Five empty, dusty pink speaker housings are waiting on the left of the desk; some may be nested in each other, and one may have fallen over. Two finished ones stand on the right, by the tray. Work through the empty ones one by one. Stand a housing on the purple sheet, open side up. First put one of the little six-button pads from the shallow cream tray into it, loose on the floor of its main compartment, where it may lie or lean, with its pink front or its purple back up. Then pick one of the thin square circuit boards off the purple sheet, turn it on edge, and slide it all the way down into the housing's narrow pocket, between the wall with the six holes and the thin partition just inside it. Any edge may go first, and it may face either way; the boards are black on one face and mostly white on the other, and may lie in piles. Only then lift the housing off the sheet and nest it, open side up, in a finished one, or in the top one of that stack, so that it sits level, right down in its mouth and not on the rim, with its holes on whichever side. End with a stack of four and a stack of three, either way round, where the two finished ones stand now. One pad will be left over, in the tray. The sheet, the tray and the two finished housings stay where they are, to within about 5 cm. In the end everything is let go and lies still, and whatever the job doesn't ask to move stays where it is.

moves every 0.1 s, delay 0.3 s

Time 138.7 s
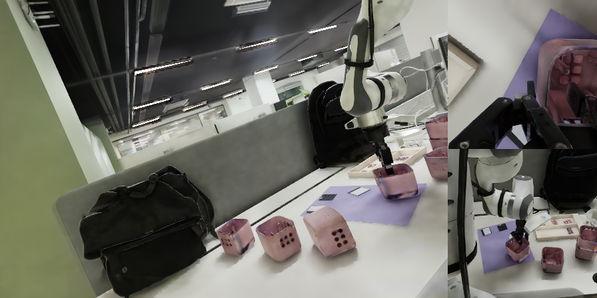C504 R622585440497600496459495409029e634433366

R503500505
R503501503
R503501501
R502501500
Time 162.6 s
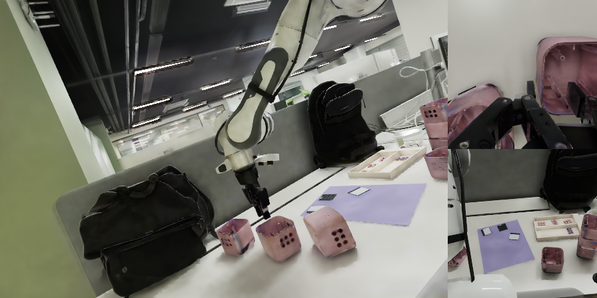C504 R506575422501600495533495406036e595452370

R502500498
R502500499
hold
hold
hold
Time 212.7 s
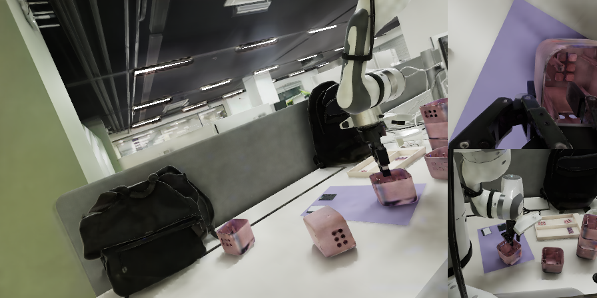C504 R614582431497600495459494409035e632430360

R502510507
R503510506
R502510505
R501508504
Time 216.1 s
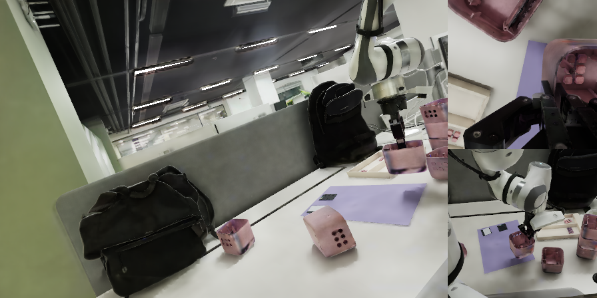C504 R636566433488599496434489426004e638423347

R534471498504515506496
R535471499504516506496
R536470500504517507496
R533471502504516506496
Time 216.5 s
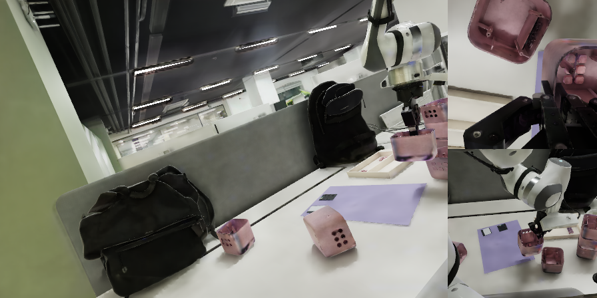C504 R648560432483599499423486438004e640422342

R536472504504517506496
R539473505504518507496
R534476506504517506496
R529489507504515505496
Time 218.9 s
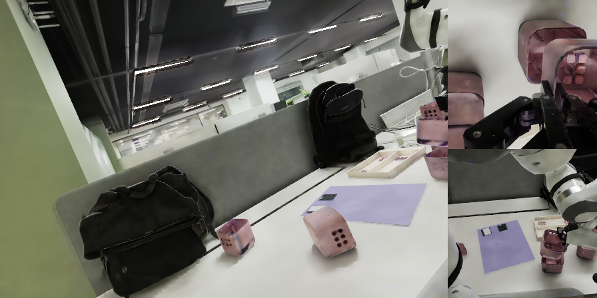C504 R675560430472595512407475474004e647423343

hold
hold
hold
hold
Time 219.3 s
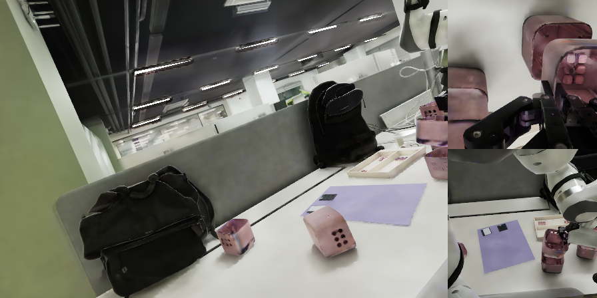C504 R676560431472595513407476473004e647423344

hold
R499503499
R499507499
R499511499
R499516498
R499518498
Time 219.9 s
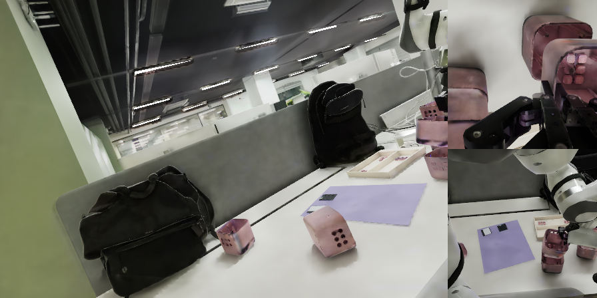C504 R675560431472595513407476473004e647423345

R499519497
R501516495500499501496
R504512494
R507508492
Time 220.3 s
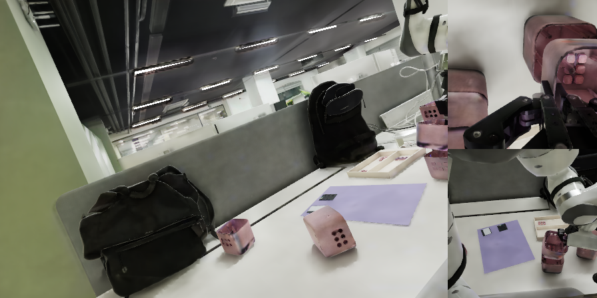C504 R675564432472595513407476473004e648424347

R510505492
R509503492
R509503492
R505502493
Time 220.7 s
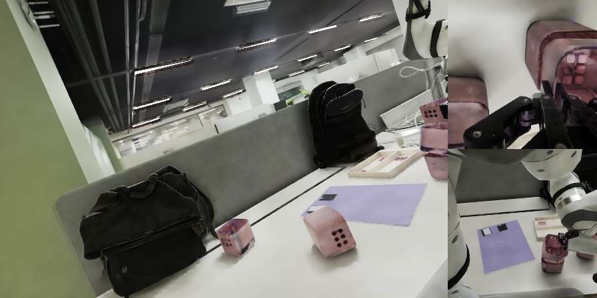C504 R676568430471595513407475473004e649425349

R503502494
R501502495
R500502495
R500502495498500498496
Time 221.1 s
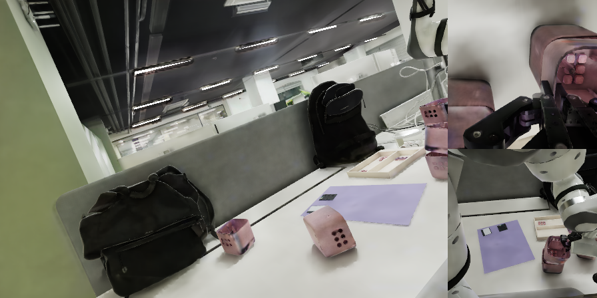C504 R679568429471595514407476473004e650425349

R499502495497500497496
R499502496496500495496
R498502496495500493496
R498502496495500492496
R497502496495500492496
R497501496495501492496
R498500495495501492496
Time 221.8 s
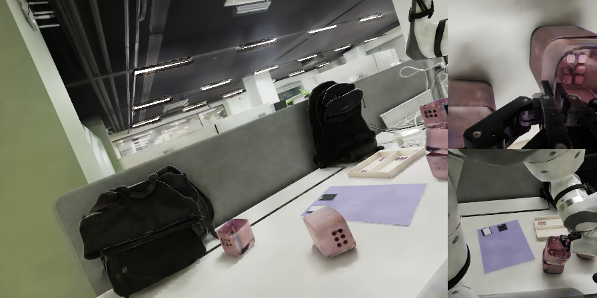C504 R679568429474596512406478472004e650425349

R498499496495501492496
R498499496495501491496
R497499496495501491496
R497499496495501491496
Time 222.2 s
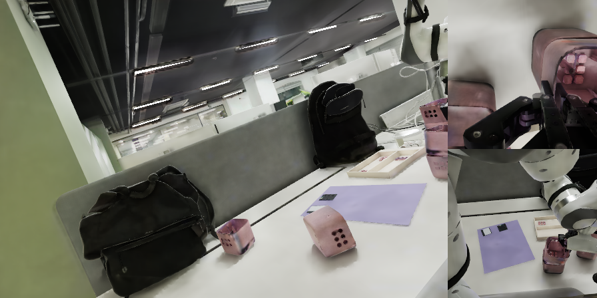C504 R678569430480598508405482473004e649425350

R496499496496501492496
R496499496496501492496
R496499496496501492496
R495500497496501492496
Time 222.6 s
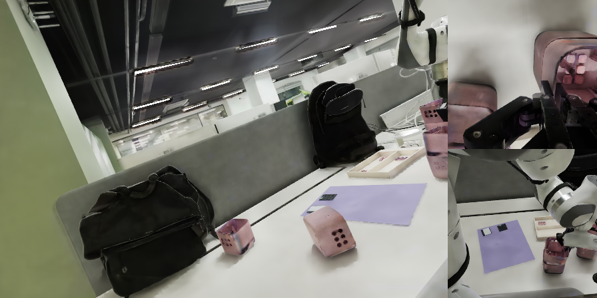C504 R678569430486599504404488474004e647425350

R496499497497500494496
R497499496498500496496
R499499496499501497496
R500499495499501497496
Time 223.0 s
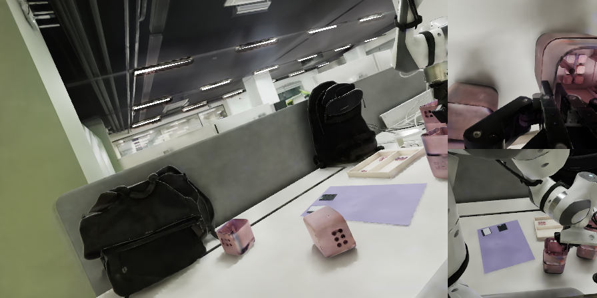C504 R676569431492600501404492474004e646425351

R500499495499501497496
R500499496499501497496
R499499496
R499499496
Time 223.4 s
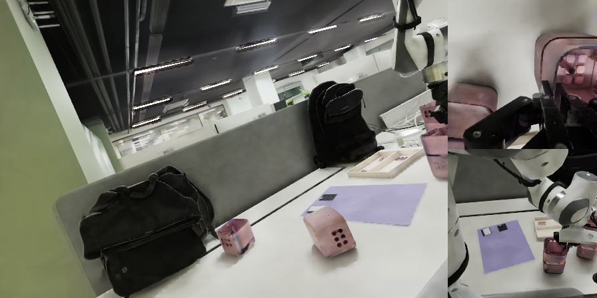C504 R676569431493600500404493474004e646425351

R499499496
R499499496
R499499496
R499499497
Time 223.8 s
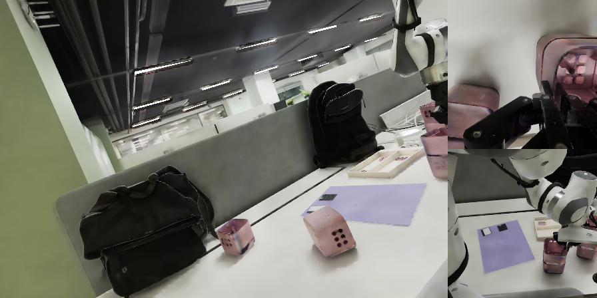C504 R676569431495600500403495475004e646425351

R499499498
R499499498
hold
hold
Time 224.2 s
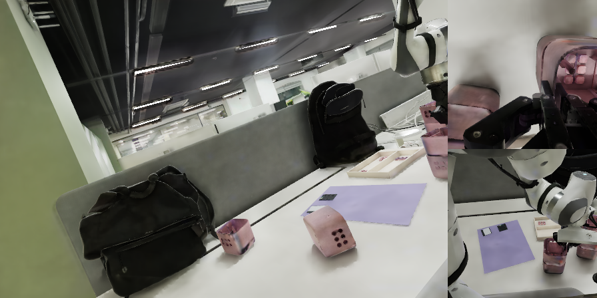C504 R676569430496600500403496475004e645425350

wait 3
R499499501500499501526
R499499501500499501526
R499499501500499501526
R500499501500499500515
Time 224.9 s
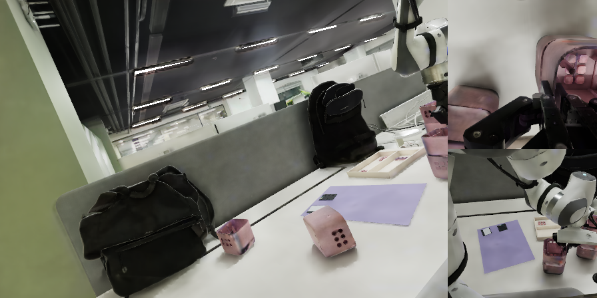C504 R676569429496600500403496475004e645425350

R500499502
R500499502
R500499502
R500499502
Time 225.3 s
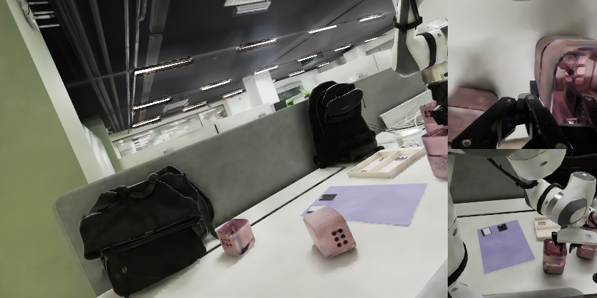C504 R676569429495600499403495475030e645425350

hold
hold
hold
hold
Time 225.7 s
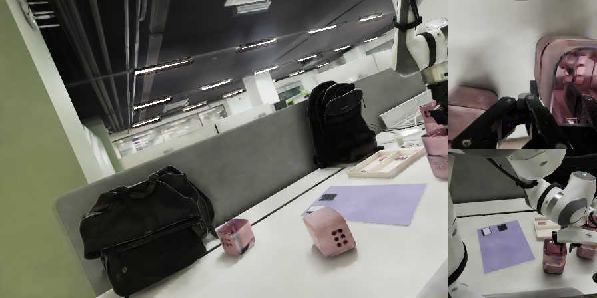C504 R676569429495600499403495475030e645425350

R501492501
R501484501
R501473501
R502466501
R489460500501498500500
R477458499501494500500
R464471499501491499506
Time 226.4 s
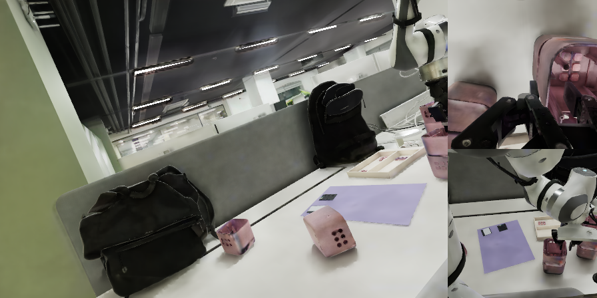C504 R675565430495600499404495473030e645424347

R454485499501488499506
R449499497501487499506
R460506495500489499500
R462508496501489499500
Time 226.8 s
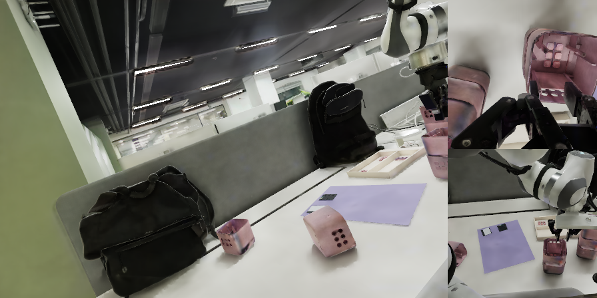C504 R669554430495600500406495465033e642421338

R463507497502488499500
R458506499502486499500
R465504499502488499500
R463504499503488499500
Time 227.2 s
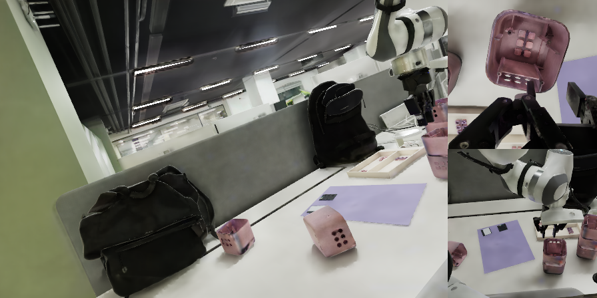C504 R655554430495600498412495453036e639420336

R462504499503487500500
R457505499503485500500
R464504499503488500500
R462504499503488500500
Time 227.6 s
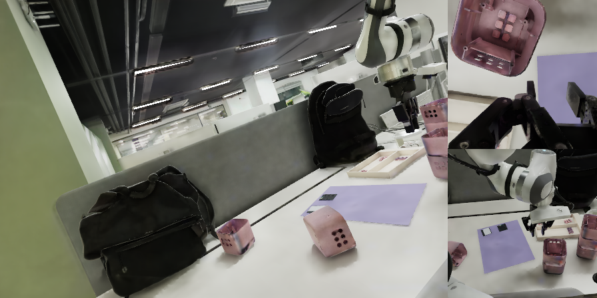C504 R643555430496600498419495442036e637420336

R460504499503487500500
R456505499503486500500
R463505500503489500500
R462506500502488500500
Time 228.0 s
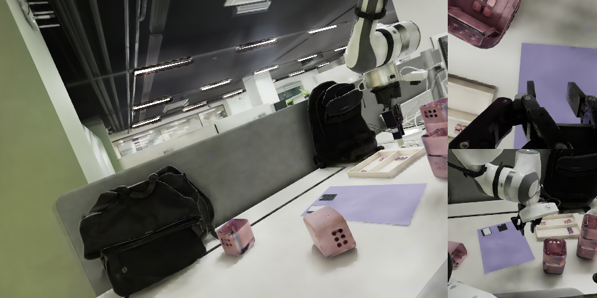C504 R631556429496600498428496431036e635420335

R461507501502487501500
R456508502502486501500
R462508503502489501500
R460510505502488501500
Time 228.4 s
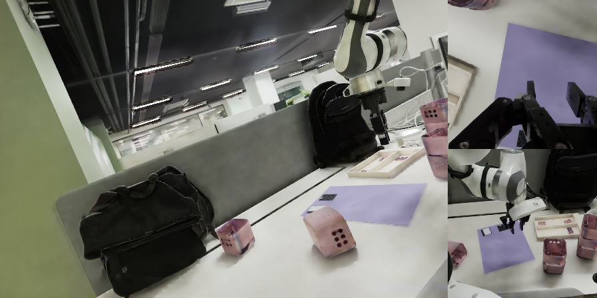C504 R619556428497600499438497422036e633420335

R458511506502487501500
R453512508501486501500
R459513509501488501500
R457513510501488500500
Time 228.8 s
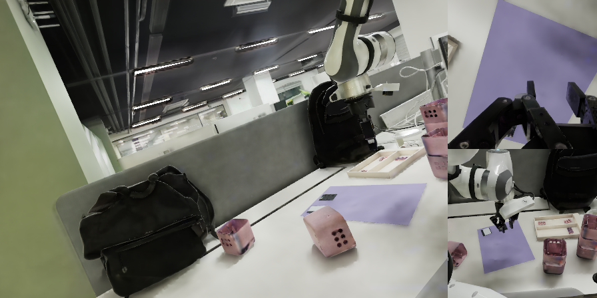C504 R607556427497600500449498414036e631420335

R456514511501487500500
R451514511501486500500
R458514511500488501500
R456514511500488501500
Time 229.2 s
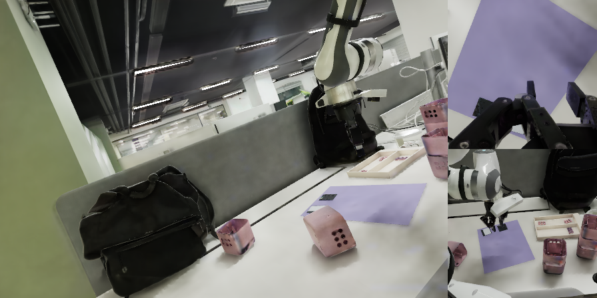C504 R595557426498600500461499408036e629421337

R455514511500487501500
R450514510500485501500
R456514509500488501500
R454514508500488501500
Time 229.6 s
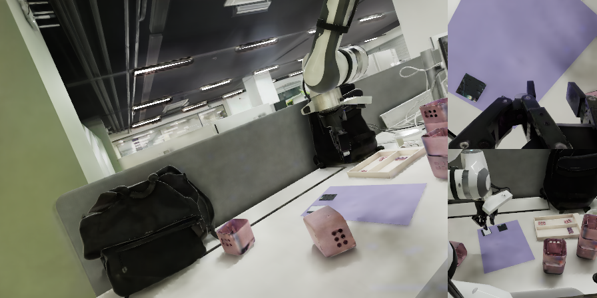C504 R583557426498600501474500403036e626422340

R453515508500487501500
R449515508500485501500
R456514508499488501500
R454515508499488501500
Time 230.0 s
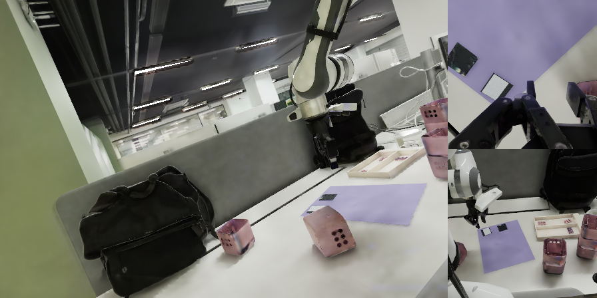C504 R571558427498600502488501401036e623424345

R453515508499487501500
R448515507499485500500
R455515506498488500500
R453515506498488500500
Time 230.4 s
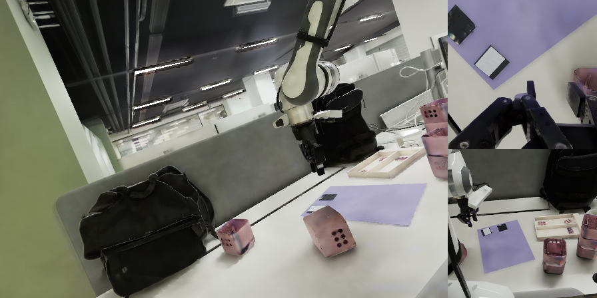C504 R559559427498600503501503400036e620426349

R452516507499487501500
R448516507499486501500
R455516506498488501500
R454516505498488500500
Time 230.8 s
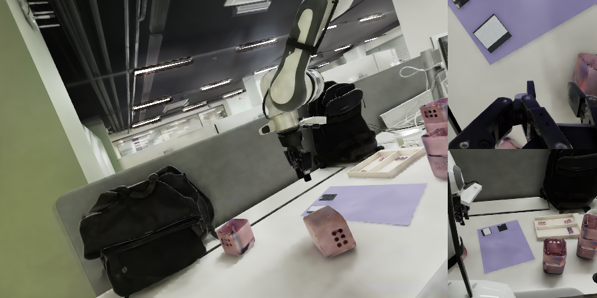C504 R547560427498600503515503401036e616429353

R452517506499487500500
R447517506499486500500
R454517505498488500500
R452518505498488500500
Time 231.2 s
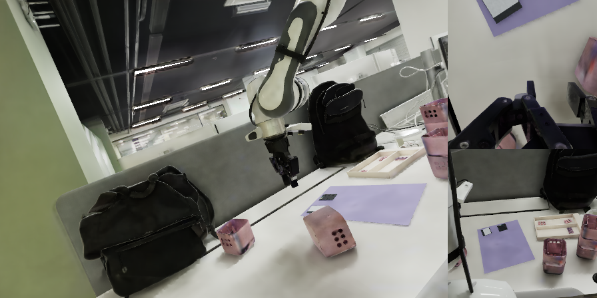C504 R535561427498600503529504404036e612433358

R451518506498487501500
R446518506499486501500
R453518505499488501500
R452519505499488500500
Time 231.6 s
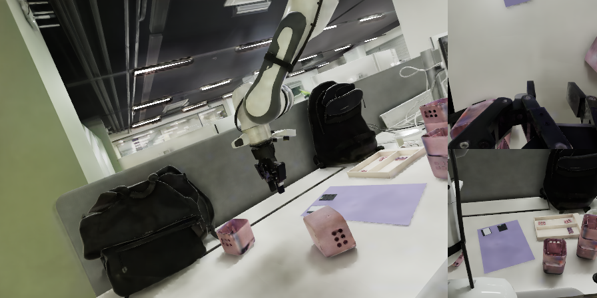C504 R523562427498600503541504409036e606437362

R450519505498487500500
R446519505498486500500
R453519505498488500500
R453522505498489500500
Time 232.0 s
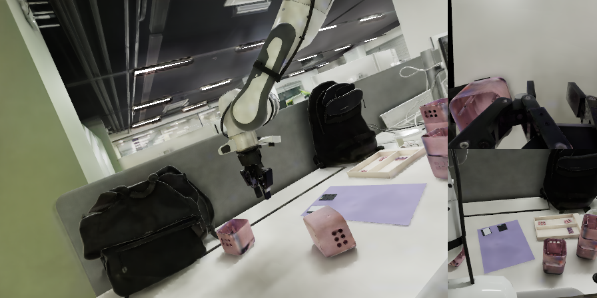C504 R511562427498600504553505416036e601443365

R456524505499489501500
R458524505499490501500
R462523504498491501500
R468522503498492500500
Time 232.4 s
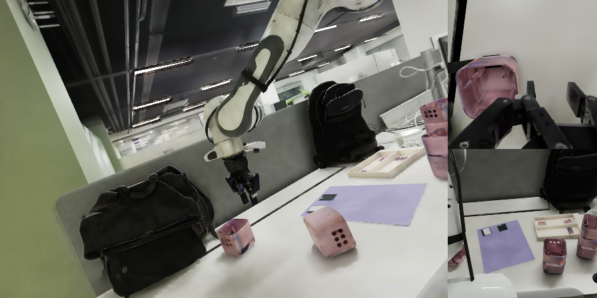C504 R499563427498600504564504424036e595450368

R474520504498495500500
R481523504498497500500
R487525503
R490526503
